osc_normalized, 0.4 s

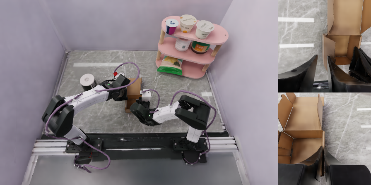R 268 -36 63, 93 1 -37, 0 -100 0, 6. L 271 88 110, 51 -12 -85, 1 -99 15, 26. Camera -187 17 949, 51 -3 -86, -2 -100 3

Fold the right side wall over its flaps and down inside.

[0.000, 0.000, 0.000, 0.002, -0.001, -0.002, 1.00, 0.008, -0.065, -0.148, 0.026, -0.003, 0.006, -0.17]
